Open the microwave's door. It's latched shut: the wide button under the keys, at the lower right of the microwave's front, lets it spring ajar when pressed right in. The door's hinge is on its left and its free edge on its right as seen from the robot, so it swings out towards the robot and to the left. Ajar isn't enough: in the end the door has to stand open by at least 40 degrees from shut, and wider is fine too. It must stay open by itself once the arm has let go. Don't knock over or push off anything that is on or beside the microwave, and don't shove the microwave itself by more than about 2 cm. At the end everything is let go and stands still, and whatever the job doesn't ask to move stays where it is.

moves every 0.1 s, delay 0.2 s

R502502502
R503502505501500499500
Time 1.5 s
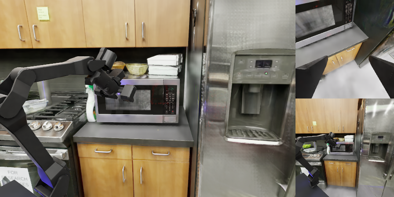C516 R477556441541565564584500446086

R510510516504499498484
R517517526506499497484
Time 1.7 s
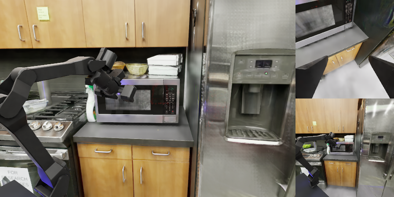C516 R478557441541565564584500446086

R525527536508499496474
R528531542509499494487
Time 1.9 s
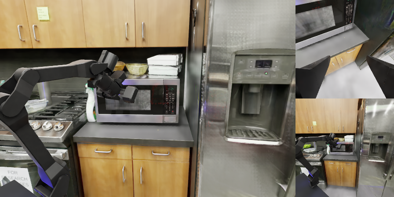C516 R480560445541562566585500447069

R530534545510498494468
R530534544511498494489
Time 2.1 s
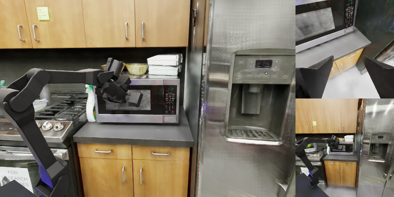C516 R485566452542557570585501448051

R530535544511498494470
R531536543510499494489
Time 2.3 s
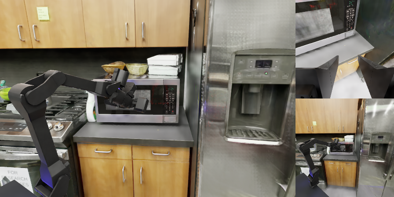C516 R493575463544549575586501449021

R531534544510498494478
R531534545510498494500
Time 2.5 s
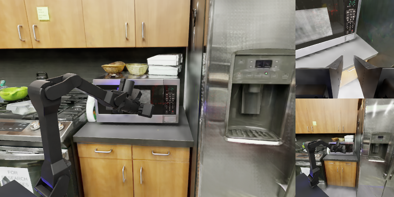C516 R497581470545543578587501450011

R531533546511498494500
R530532546511499494500
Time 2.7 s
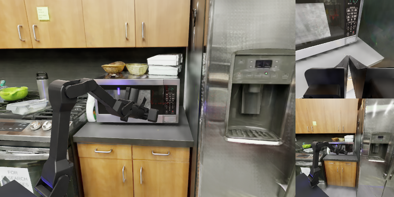C516 R503589478545536581587501451000

R531530546510499494500
R531528547510498494500
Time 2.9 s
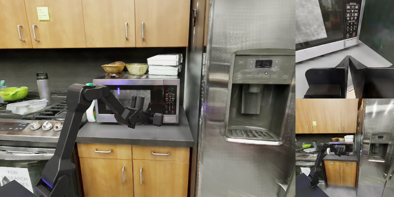C516 R510596487546529584588500452000

R530523547510498495500
R528520546510498495500
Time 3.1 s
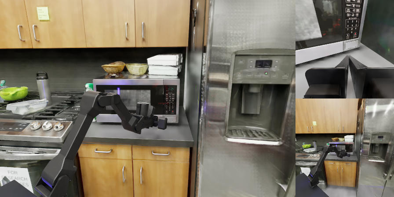C516 R516603497546521586588500453000

R523513540506499497500
R519509534
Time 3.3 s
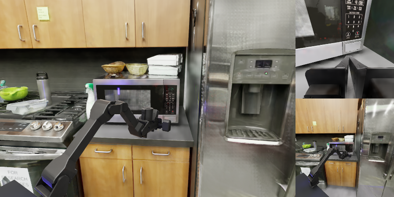C516 R523610508545512589589500455000

R514504525
R510502518
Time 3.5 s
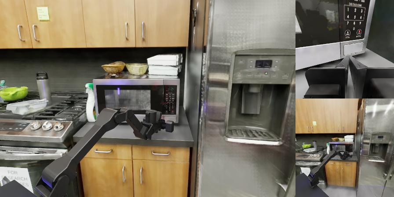C516 R526612513545510589589499455000

R506501510
R503499505
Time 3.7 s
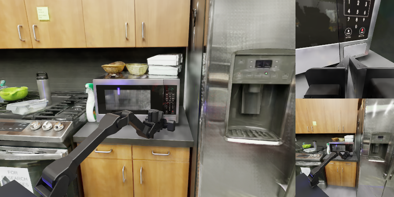C516 R529613519544511589590499456000

hold
R502498500
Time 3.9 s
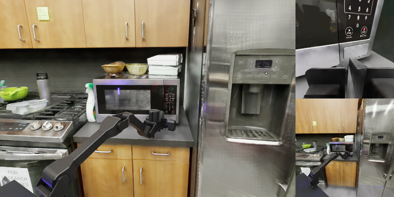C516 R529614520544511589590499456000

R500498500
hold
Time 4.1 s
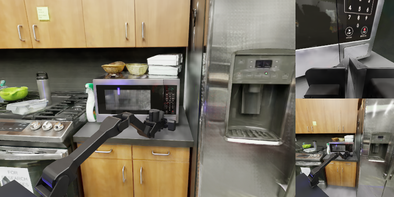C516 R529614520544511589590499456000

hold
hold
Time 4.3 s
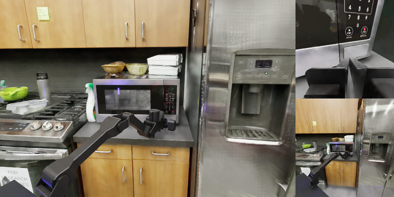C516 R529614520544511589590499456000

R500497501
R499497501
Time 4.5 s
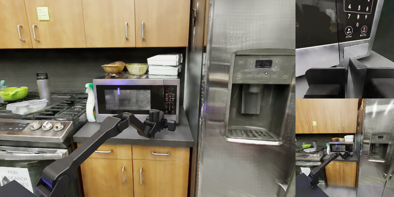C516 R529614520544511589590500456000

hold
hold
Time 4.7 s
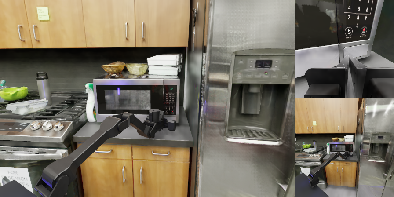C516 R530613520544510589590500456000

hold
R500501500
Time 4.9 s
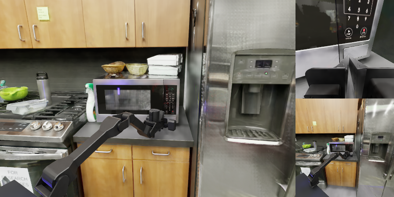C516 R530613520544510589590500456000

R502498502
R503498503501501500500
R502497504
R501499503
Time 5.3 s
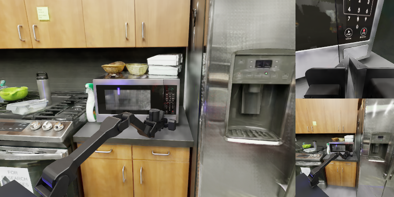C516 R530613521544510589589500455000

R501499504
R500500504
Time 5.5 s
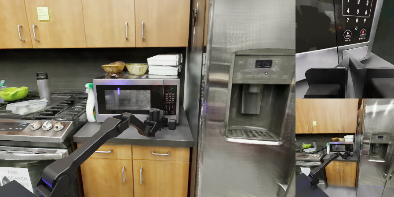C516 R531612521545509589589500455000

R501500504
R500501504
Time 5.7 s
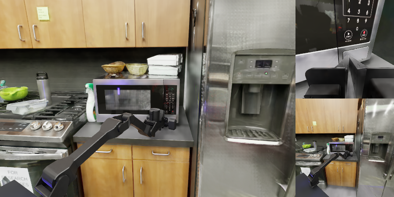C516 R531612522545509589589500455000

R501501504
R501499504
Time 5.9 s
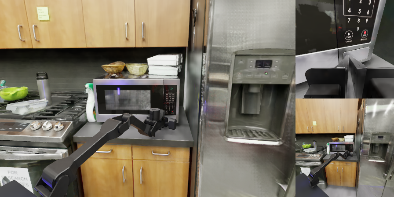C516 R531612523545509589589500455000

R500501504
R500500503
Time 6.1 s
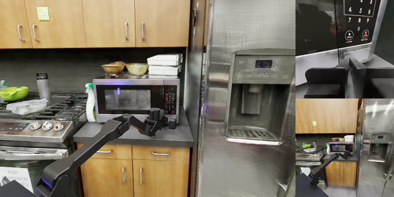C516 R531612524545509589589500455000

R500500502
R500501502
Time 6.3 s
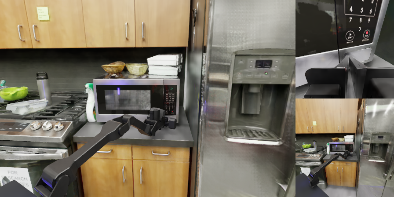C516 R531612524545509589589500455000

hold
R501500501
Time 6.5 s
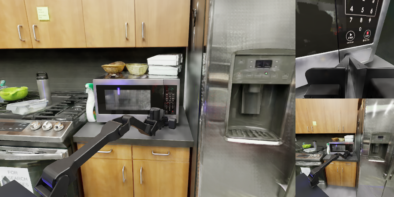C516 R531612525545509589589500455000

hold
R501501501
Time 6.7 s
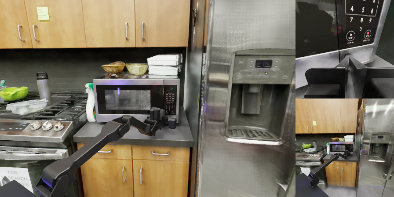C516 R531612525545509589589500455000

R501501501
R498500503
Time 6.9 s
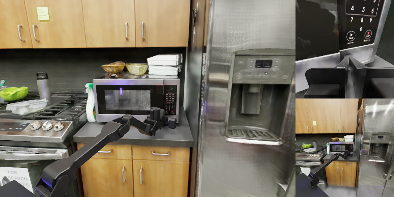C516 R532612525545510589589500454000

R500500500
hold
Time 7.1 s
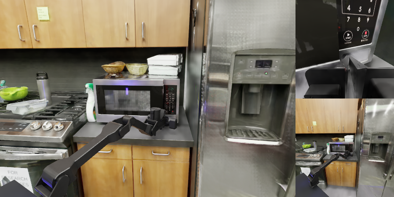C516 R532613525546510588589500454000

hold
hold
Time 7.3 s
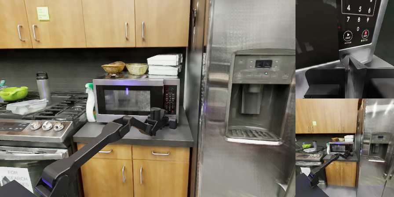C516 R533613525546510588589500454000

hold
R498498497500498500500
R498497493500497500500
R500490489500493500500
R502481486501490500500
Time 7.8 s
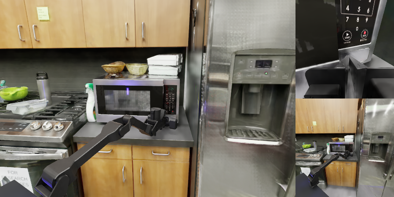C516 R532612524545510589589500455000

R503475490501489499500
R504473495501490499500
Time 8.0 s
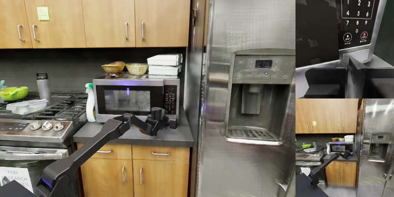C516 R532610522540510591592501460000

R502481499501494499500
R499489501500496500500
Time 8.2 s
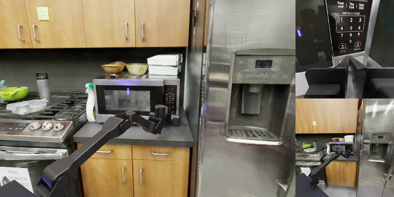C516 R533605520534508594594501466000

R499496501
R500498501
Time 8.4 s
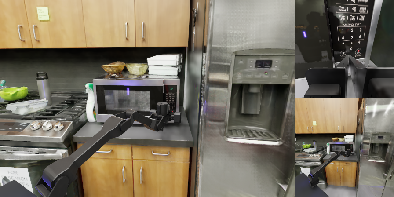C516 R533601520529507595596501470000

hold
hold
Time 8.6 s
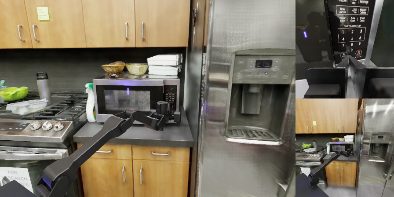C516 R533600520529508595596501471000

hold
hold
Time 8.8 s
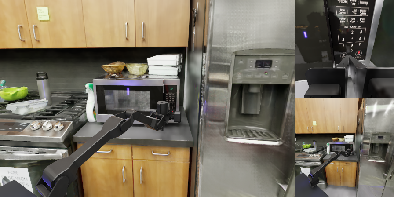C516 R533600520529508595596501471000

hold
R498501500
R496501500
R491502501500499500500
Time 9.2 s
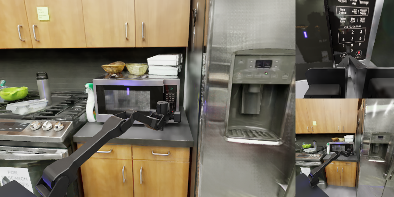C516 R533600520528508596596501471000

R489501501
R487499501501498500500
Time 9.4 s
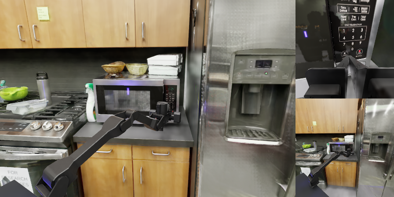C516 R532601520528508596596501472000

R487500501
R490500501
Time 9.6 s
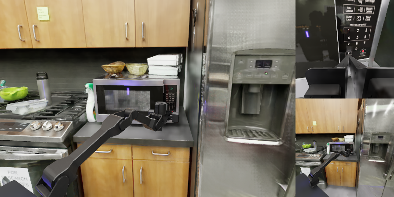C516 R530601521527508596596501473000

R493500501500499499500
R493500501
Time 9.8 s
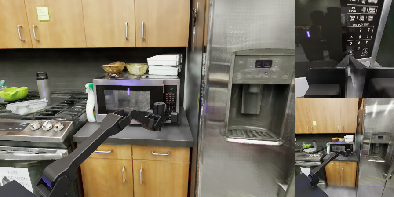C516 R528601520528507596596501472000

R493500500
R492500494
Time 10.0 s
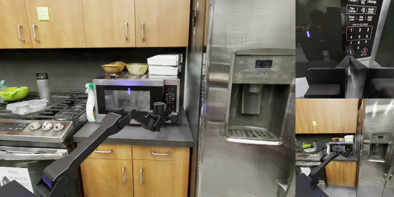C516 R528601520528507596596501472000

R492499487500500500500
R490501477500501500500
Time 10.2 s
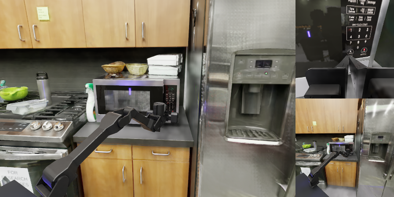C516 R528601518529508596596501471000

R488500469500502500500
R484501462
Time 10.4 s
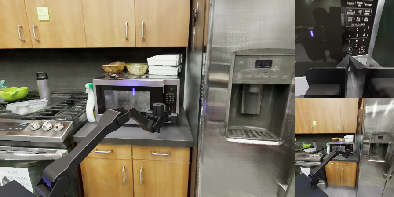C516 R528601515529508595596501470000

R481501460500501500500
R479502459500502500500
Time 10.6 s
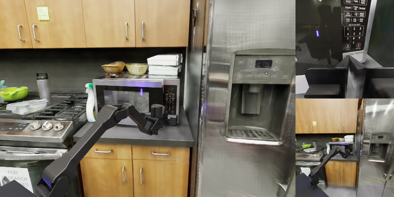C516 R526601507532508595595501468000

R477501459499502500500
R474499460497501501500
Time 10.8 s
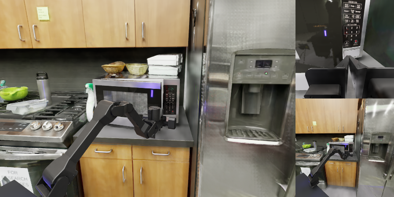C516 R523601499533508594594501466000

R473500461496501502500
R472500462495500502500
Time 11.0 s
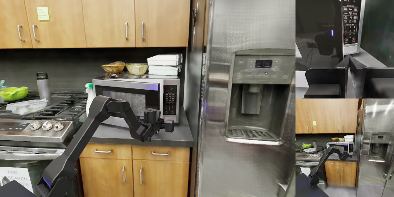C516 R519601490536509593593501464000

R470499463494500502500
R469499465493500502500
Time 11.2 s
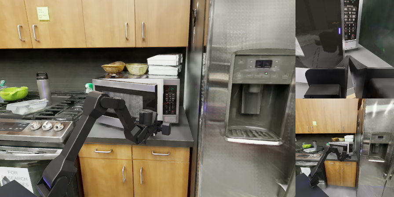C516 R514601481537514592593502462000

R468498466493499502500
R466498467493498502500
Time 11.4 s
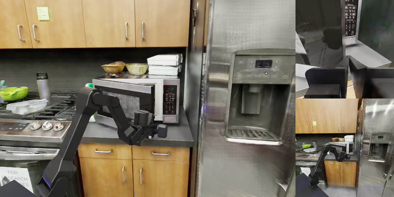C516 R509602473538519590592501461000

R464498467493498503500
R463498469493497502500
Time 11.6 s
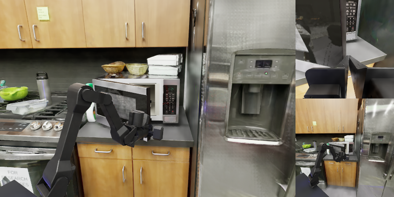C516 R503602465538525589592501460000

R463497471493496502500
R465497475495496502500
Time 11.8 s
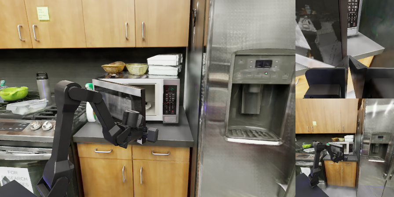C516 R497602458537531587592501460000

R467497478497496501500
R473496486498496500500
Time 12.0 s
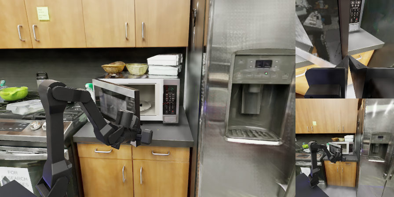C516 R490602452535536586592501462000

R479495490499497500500
R487494496
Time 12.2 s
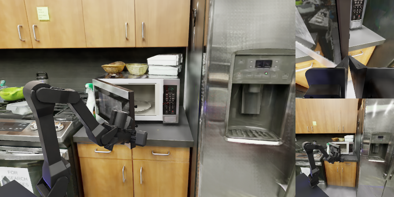C516 R483602447534540585593501463000

R492495500501497499500
R495495502
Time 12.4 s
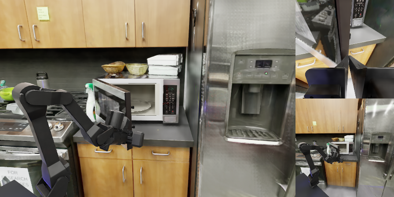C516 R481602445533541585593500463000

R496495503
R496495504
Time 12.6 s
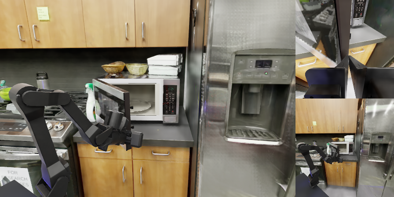C516 R480602445533541585593500464000

R497494504
R497495504
